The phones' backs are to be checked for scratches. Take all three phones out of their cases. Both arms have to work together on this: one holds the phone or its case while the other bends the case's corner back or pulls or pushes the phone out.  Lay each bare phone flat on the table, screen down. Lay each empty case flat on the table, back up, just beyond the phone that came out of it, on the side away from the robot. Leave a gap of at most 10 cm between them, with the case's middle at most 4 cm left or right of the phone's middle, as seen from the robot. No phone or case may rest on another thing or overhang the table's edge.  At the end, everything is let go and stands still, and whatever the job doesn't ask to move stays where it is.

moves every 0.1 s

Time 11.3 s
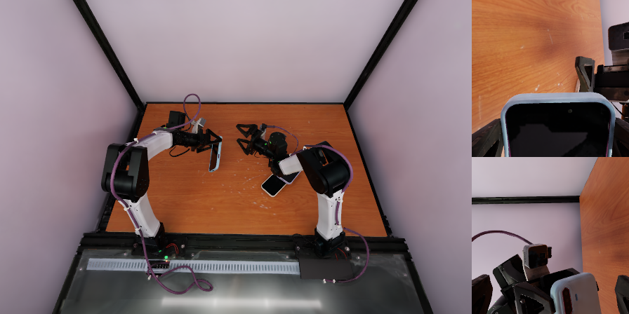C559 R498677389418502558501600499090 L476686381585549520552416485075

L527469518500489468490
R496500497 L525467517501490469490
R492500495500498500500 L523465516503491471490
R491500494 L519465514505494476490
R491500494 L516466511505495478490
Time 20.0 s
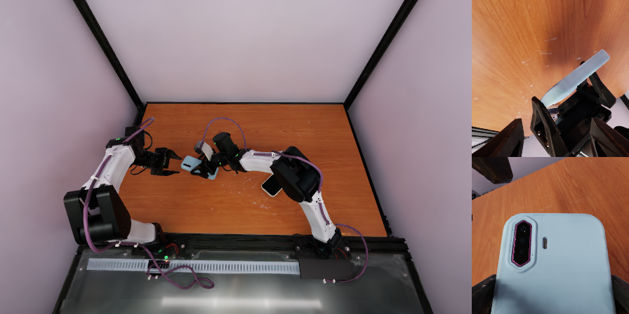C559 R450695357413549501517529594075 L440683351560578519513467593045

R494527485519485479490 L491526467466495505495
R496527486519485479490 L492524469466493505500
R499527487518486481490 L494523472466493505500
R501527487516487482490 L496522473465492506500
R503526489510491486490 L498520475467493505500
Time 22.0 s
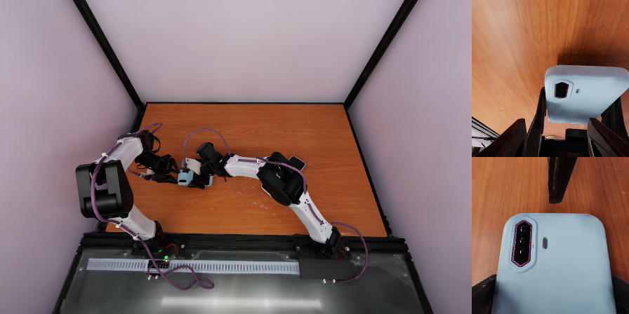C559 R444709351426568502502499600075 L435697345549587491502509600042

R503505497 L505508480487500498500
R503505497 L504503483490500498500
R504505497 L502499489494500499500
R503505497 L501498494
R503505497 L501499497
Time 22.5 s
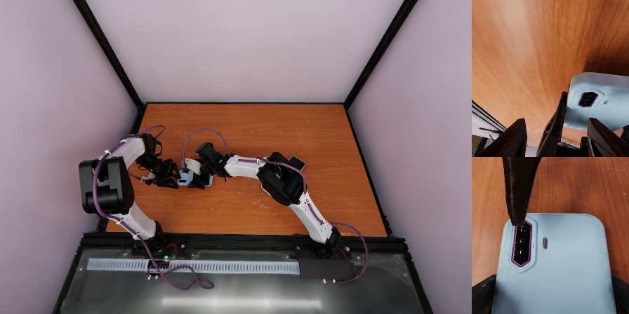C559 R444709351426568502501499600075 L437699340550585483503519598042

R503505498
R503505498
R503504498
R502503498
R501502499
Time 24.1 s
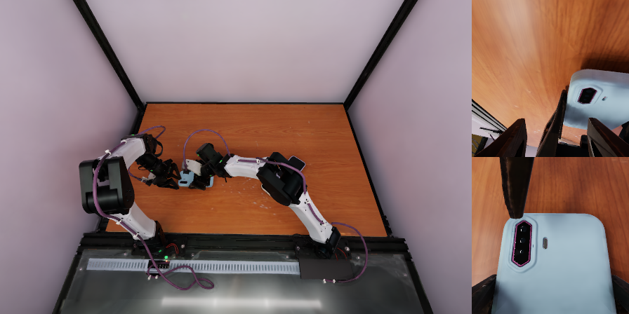C559 R445710350428569501501500600075 L437700340550585482503519598042

L510516499
L510515502
L506511505
L505509506
L503509504
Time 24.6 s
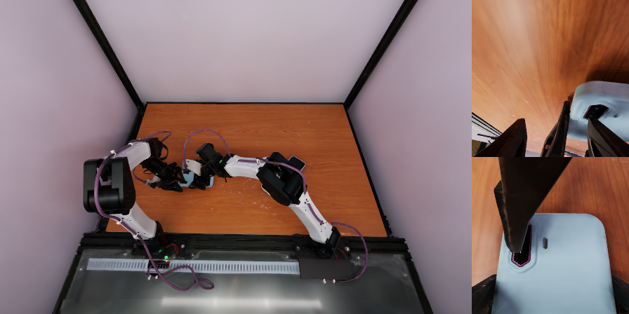C559 R445710350428569501501500600075 L440704339549586482503519598042

L502509503500499500500
L500510502499499501500
L498510501499500503500
L497509501
R500498500 L495510500499500504500
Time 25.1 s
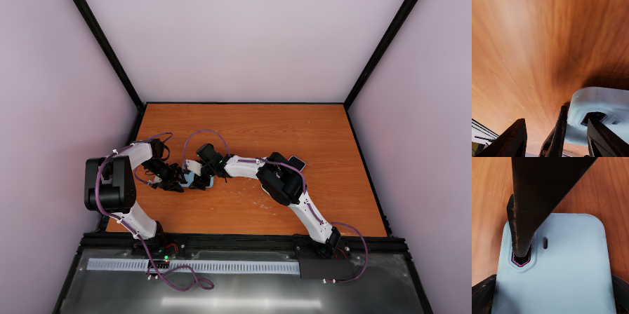C559 R445711350428569501501500600075 L440706339548586482502519598042

R499497501 L493512500498501505500
R499497500 L492512500498501506500
R499497500 L491513500498501507500
R499497500 L491512500498501507500
R499497500 L493509500499500506500
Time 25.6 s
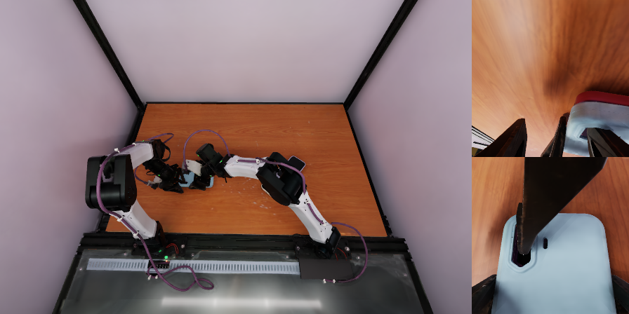C559 R445711350428569501501500600075 L439708339545587481502520598042

R500497500 L494507500499500504500
R499497500 L494507500499501504500
R500497501 L494507500499501504500
R500498500 L495507500499501503500
R500498500 L495507500499501503500
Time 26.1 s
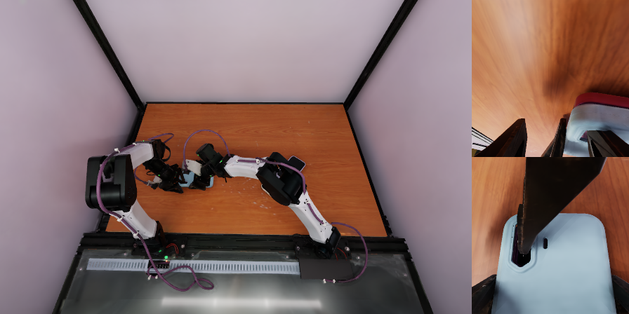C559 R445711350428569501501500600075 L439708339545587481502520598042

R500498500 L495507500499501503500
L495507500499501503500
L495507500499501503500
L495507499499501503500
L495506500499501503500
L495507500499501503500
L495507500499501503500
L495507500499501503500
L495507500499501503500
L495506500499501503500
L495507500499501503500
L498503500500500501500
L501500501501500498500
L503498501501500496500
R499499500 L505495502502500494500
R499497500 L505491502502500494500
R498495501 L504487502502500495500
R498491501 L496478504502500496500
R498487501 L490469505502500497500
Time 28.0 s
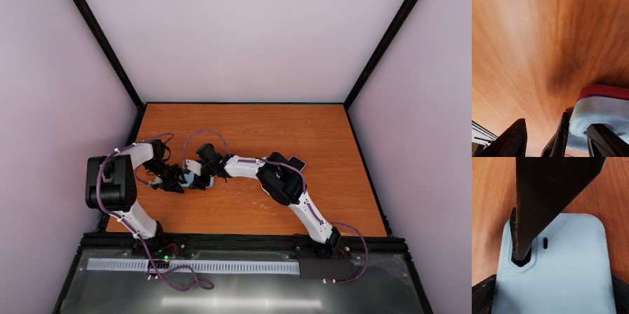C559 R445711350428569501501500600075 L440707339548586481502521598042

R498482501 L483459509502500497500
R498476501 L478454511503500497500
R498473501 L478459506505502496500
R497471502 L481466501506503495500
R497473508 L483472499509505494500
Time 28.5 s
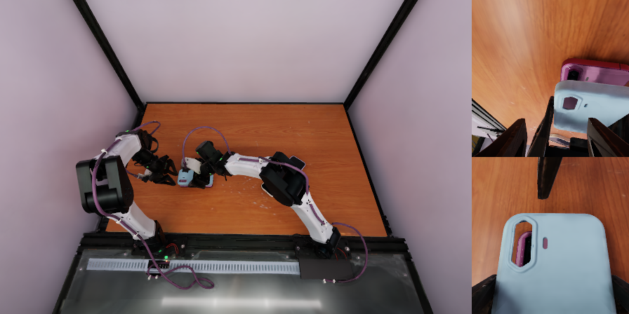C559 R445706350427569501501500600075 L433696342550585485502517599042

R498476515 L484473504512506493500
R499481522 L484473510516506493540
R501487526 L485473514518506492540
R505498530499500497490 L487474516519506492533
R508511531498500495490 L487474517519506492508
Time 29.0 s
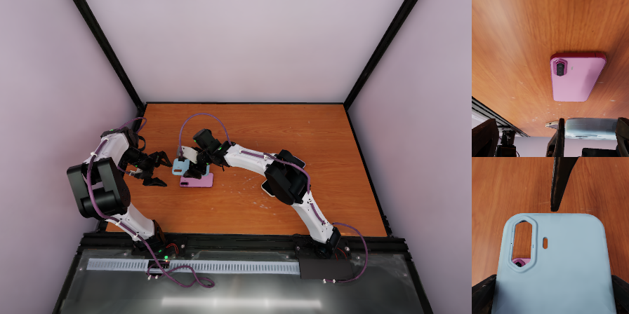C559 R442692357423564503500496600075 L427690345555583494506503600086

R508525529496500493490 L488474519519506492505
R508534526495500492490 L488475520519506492500
R508537523495500492490 L488476521519506492500
R508534522495500493490 L488479522518506491500
R507531522496500493490 L489481522518506491500
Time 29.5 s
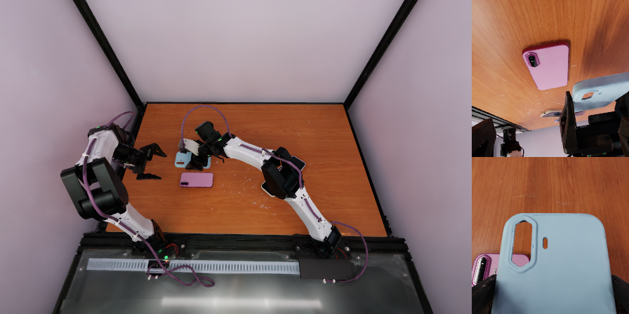C559 R443696366425566503501497600075 L423683352561579507511483598088

R507530521496499494490 L489482523517506491500
R507532518497499494490 L490482523518506491500
R508535515496499494490 L489481525519505491500
R508536512496500494490 L490483524519505491500
R507535511496500494490 L491484522518504491500
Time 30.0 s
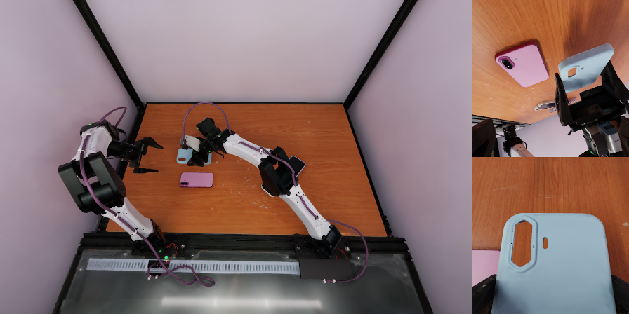C559 R443699373426567502500497600075 L420680359568572516514466593088

R507531508496500494490 L493486517515504493500
R506529508496500495490 L494486515515503493500
R507528508496500495490 L494486514516503493500
R507528507497500495490 L494487513514502494500
R507530506497500495490 L493488514514502494500
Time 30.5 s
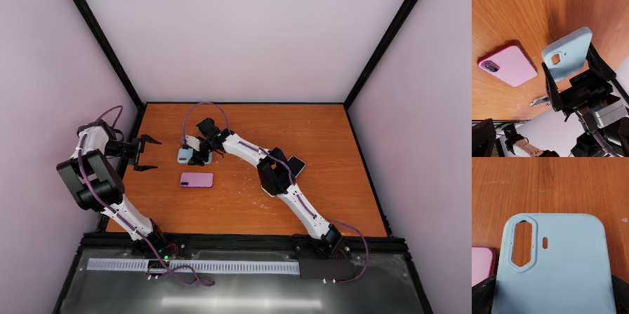C559 R443702375427568502500497600075 L419678362573565521515455588088

R508531505496501495490 L493488514514502494500
R507529505496501495490 L493489513513502495500
R507529506497501495490 L494490510510501496500
R507529506497501496490 L495490508508500497500
R507528506497501496490 L495491507507500497500
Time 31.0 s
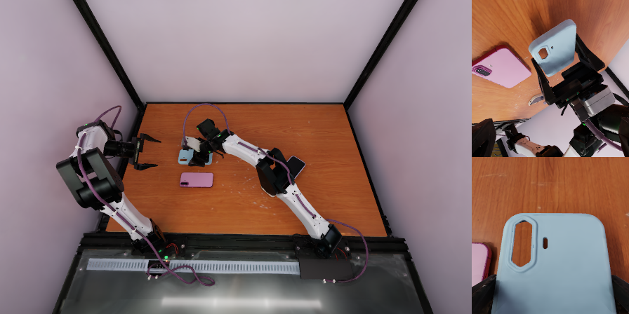C559 R443704375427569502500497600075 L418677363575562524516448584088

R507526506497501496490 L495491507506500498500
R507526505497501496490 L495491507506500498500
R507525505497501496490 L495493506505499498500
R506523505497501496490 L497496503503499498500
R506523505497501496490 L499498501
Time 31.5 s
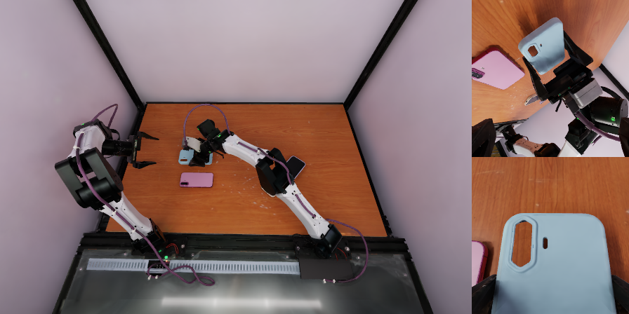C559 R443706376428569502500498600075 L417675365576559527514444581088

R506522503497500496490
R507517501498500497490
R504507499
hold
R500499498
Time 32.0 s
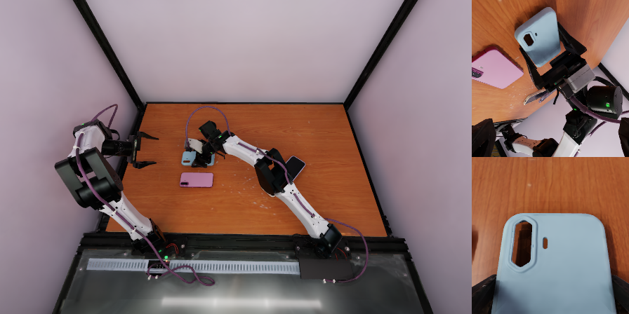C559 R445711377429571500500500600075 L417675365577558527514443581088

R500499498
R500499498
R500500498
hold
R501500499500500499515
R501500499499501499515
R502500499499501499514
hold
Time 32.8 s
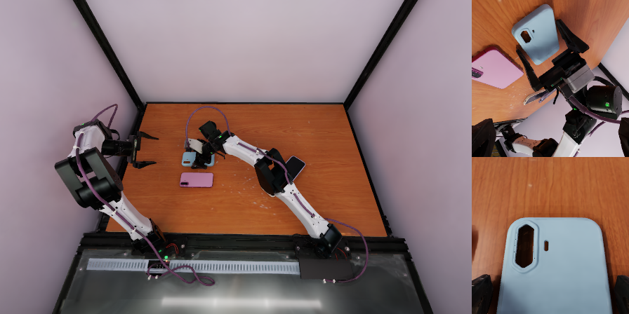C559 R444711377429571500500499600089 L417675365577558527514443581088

hold
hold
R499492501
R497484503
R499472503
R499463505
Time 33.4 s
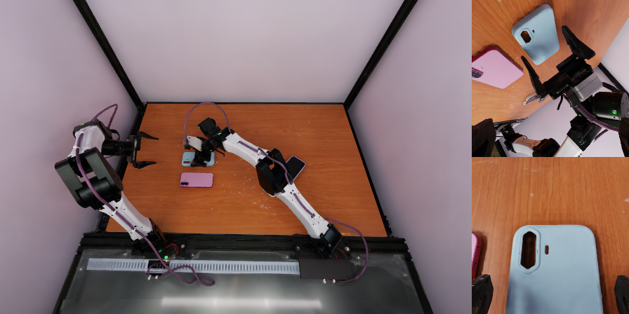C559 R445705377430571500500500600089 L417675365577558527514443581088

R511468503498505499500
R523471500496509498500
R523472500496510499500
R529461505499513501500
R530453513502515504500
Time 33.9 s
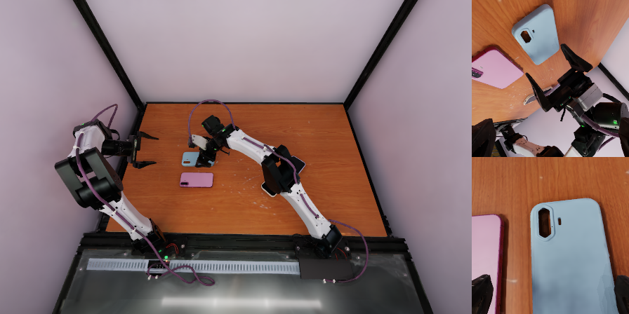C559 R454702373436577499509509599089 L417675365577558527514443581088

R534459512501516503500
R535464514501517503500
R535469515501518503500
R535475512501518503500
R536477511501518503500 L508501502502501500500
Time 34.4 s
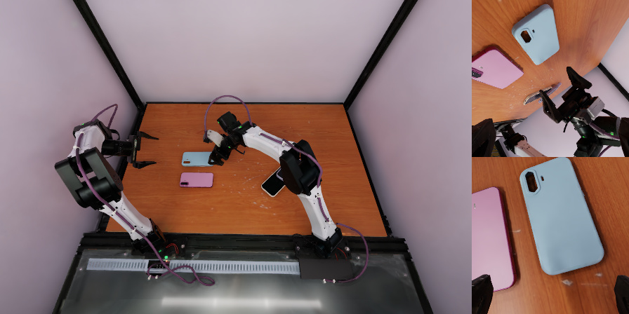C559 R472696372440580506529514595089 L417675365577558527514443581088

R537476513501518503500 L515501505503502499500
R535475514502518503500 L520501506505502499500
R537477514501518502500 L532501508507503498500
R538480513501518502500 L541499510509503496500
R537483511500517502500 L543494513512502496500
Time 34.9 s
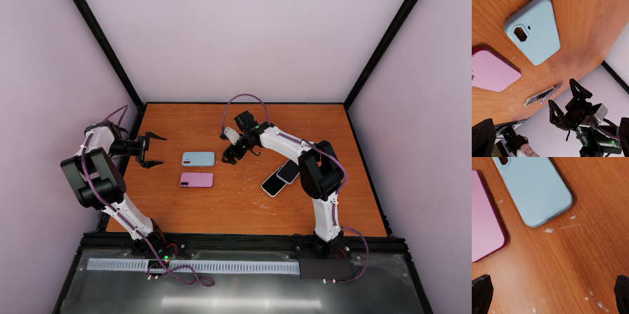C559 R489693372445582513548519586089 L425678367578557526516442580088

R539485511500518501500 L544492516513502495500
R540486511500518501500 L543492517514502495500
R539487510500517500500 L542493518513501494500
R540488510500517500500 L542493518513502494500
R541489509499517499500 L542492518514502494500
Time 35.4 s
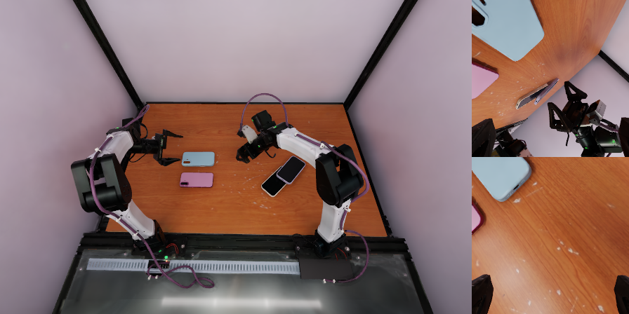C559 R506691372451585520565521573089 L441678371580552528517435574088

R541492507498517499500 L540490518515502494500
R543494505497518498500 L540490517515502494500
R545496504496519498500 L540489517516502494500
R538496503497517498500 L535488516515502494500
R539497503496518497500 L536487515516503494500
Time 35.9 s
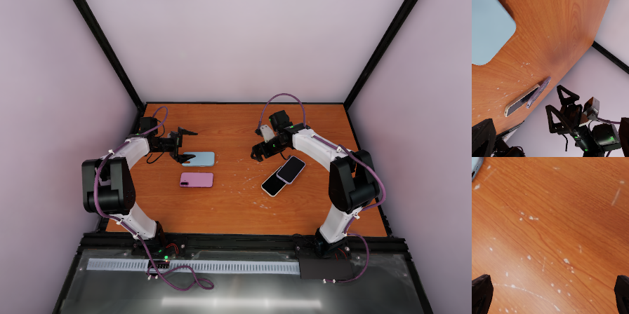C559 R523691372458588524580523556089 L455680376583546531516427567088

R541498503495520497500 L536486516517504494500
R531498504496516498500 L528488512515503495500
R534499504495518497500 L529490511516504495500
R533499503495519497500 L529494511515503495500
R537500502494522496500 L532497511516504494500
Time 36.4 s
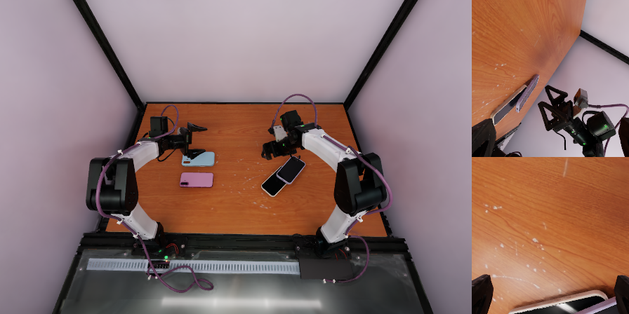C559 R536692372467591525590523536089 L466677380587537533514418555088

R539500501493525495500 L534499511517505494500
R538500502493526495500 L530499512517505495500
R534501501492526495500 L527496512518504495500
R532501502492526495500 L525494510519504495500
R530500503492526495500 L524494508520504494500
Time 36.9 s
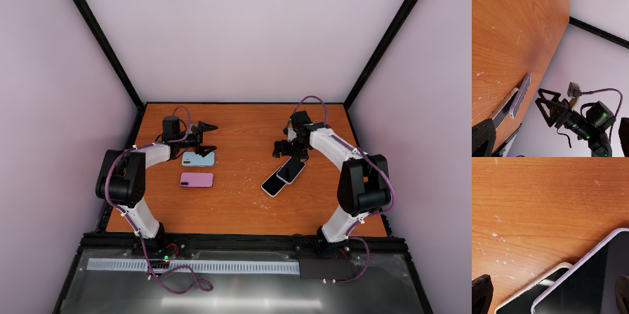C559 R549694370479595521598520506089 L477678383591527532512410542088

R528499505492527494500 L522495507519504494500
R526499507493527494500 L520496506519504494500
R524499510493527494500 L519494504519505494500
R523503509492527494500 L518493502520505494500
R522505508491527494500 L518492501520506494500
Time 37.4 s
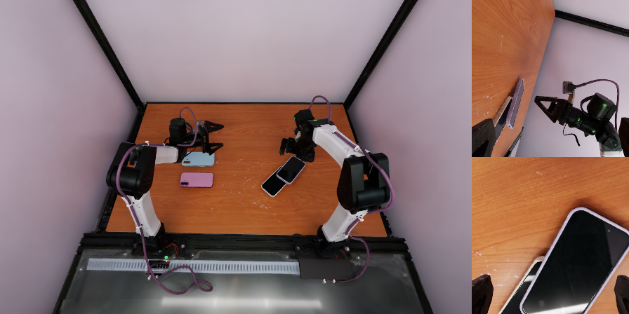C559 R557695369490598516596514475089 L483679387593517532508404528088

R521505507491527493500 L517491500520506494500
R520505507491527493500 L516490499520506494500
R519505507491528493500 L515488499520506494500
R517507506491526493500 L514486499520506494500
R515508505492523494500 L513485499519506494500
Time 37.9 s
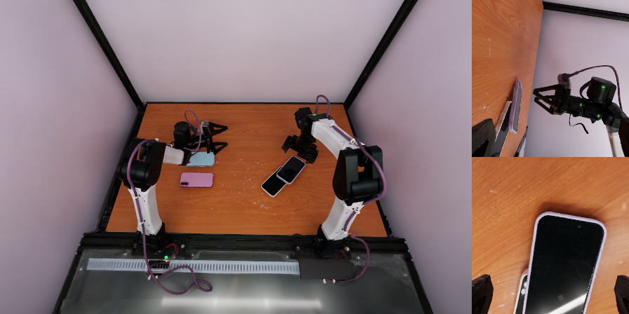C559 R562697369499600506585505447089 L487681387595509529505401515088

R512506505494517495500 L511484499517505495500
R509506506497511496500 L509484498514503496500
R507507507499507496500 L507485497511502497500
R506506508500504497500 L506486497510502498500
R505508508500503497500 L505489497508502498500
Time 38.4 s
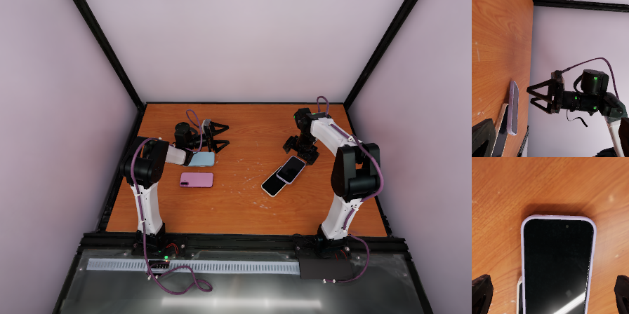C559 R564698369501600503579501438089 L488679387596504527502400508088

R505511508500502497500 L505490498508501498500
R505511508500502497500 L504491498507501499500
R505511508499501497500 L503493499505501499500
R505510507499501497500 L501497500
R505510507499501497500
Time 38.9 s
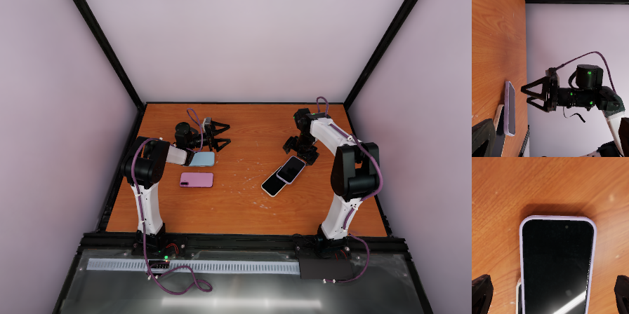C559 R564699368501600502578500438089 L490676387597501526501400502088

R505508507500501497500
R505508507500501497500 L499502501
R504506507 L499502500
R503503506 L499502500
R502499506
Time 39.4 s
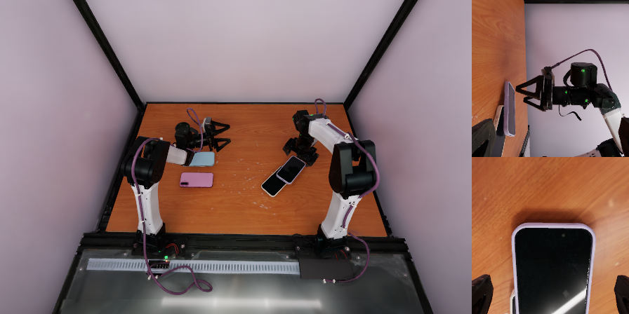C559 R565702369504600500578497438089 L490676387597501526501400501088

R501496506
R500495505
R499496504
R499498502
hold
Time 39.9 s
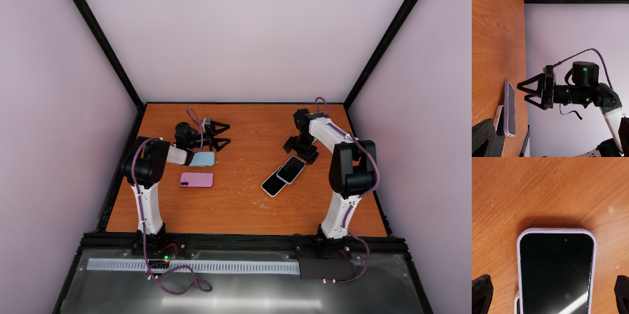C559 R565701370504600502578498437089 L490676387597501526501400501088

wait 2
R501508499500501501500
R502514499500501502500
R502516499
R502521496
R500523493497500502500
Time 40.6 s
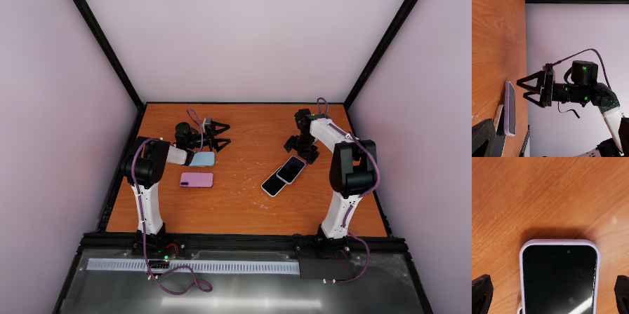C559 R566703372503600504577500436089 L490677387597501526501400502088

R498523492497500502500
R498521491497500502500
R498517492497500502500
R498517491497500502500
R498518490497500502500
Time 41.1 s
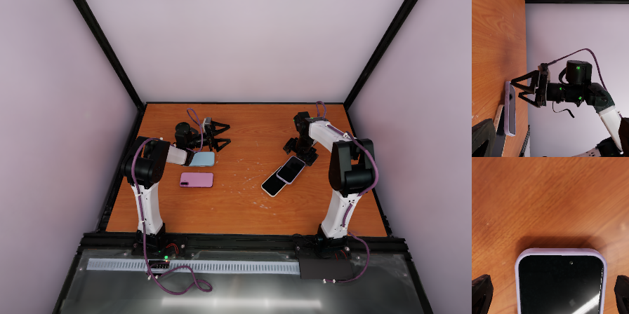C559 R566707373503600505577500436089 L490677387597501526501400502088

R498518489497500502500
R498516489497500502500
R498513491497500502500
R498511491497500502500
R498510490496500502500
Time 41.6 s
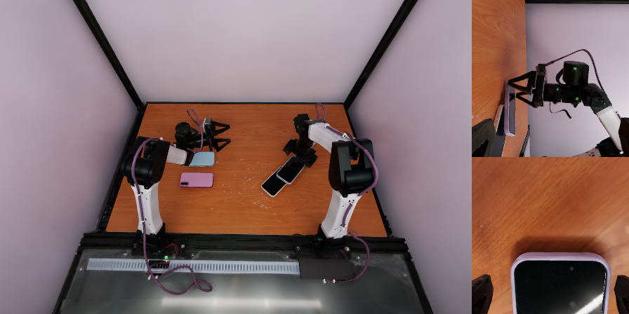C559 R566709372503600505577501436089 L490677387597501526501400502088

R498510490496499502500
R498510489496500502500
R498509490496500501500
R498505493
R498502498
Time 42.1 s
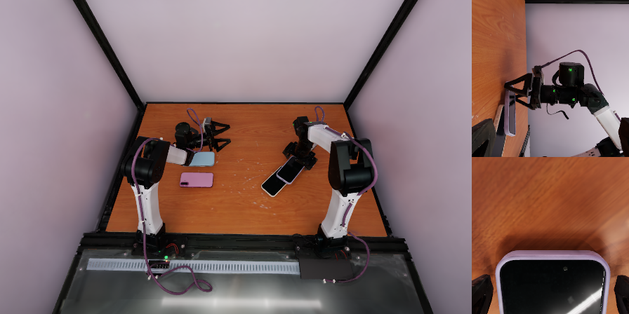C559 R566711370502600502577499436089 L490677387597501526501400502088

hold
hold
hold
R499499500500499500460
R500499500500500500460
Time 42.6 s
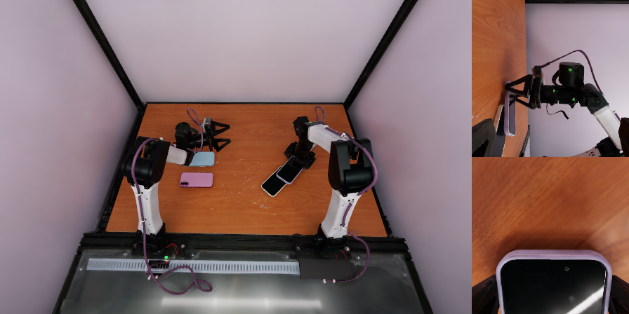C559 R566711370502600502577500436075 L490677387597501526501400502088

R500499501501500500460
R500499501501500500460
R500499501501500500460
R499488500
R497476500
R490463502503500503490
R484450504506500506490
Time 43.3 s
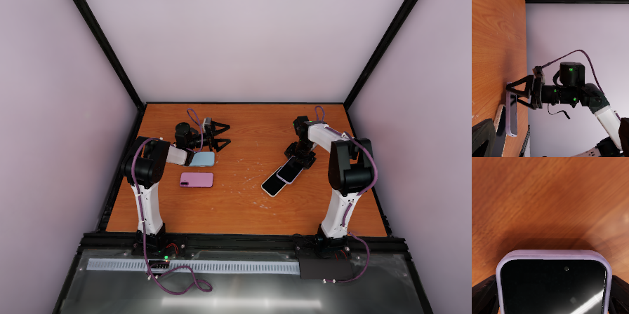C559 R566710369502600501576499435075 L490677387597501526501400502088

R481447507509500507490
R472443508513500511490
R465444509515500513490
R466451508514500513490
R460454510515500514490
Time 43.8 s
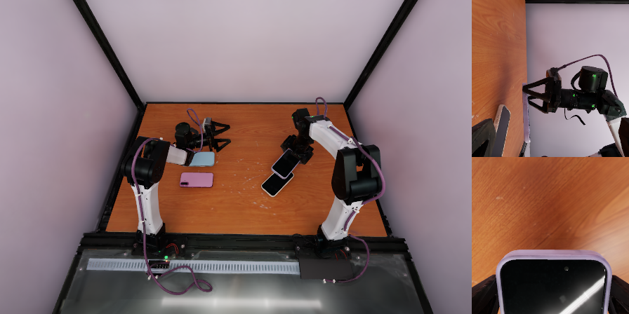C559 R557698371492599510575513436075 L490677387597501526501400502088

R456456513516501516490
R459460513516501515490
R455460516518501516490
R452462517519501517490
R455466515517501516490
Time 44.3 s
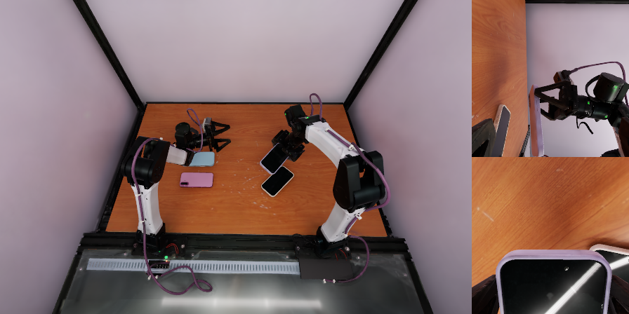C559 R544690373479595522572530438075 L490677387597501526501400502088

R452468515518501518490
R451468517519502519490
R456468517519502517490
R454465520521501519490
R453463522524501522490
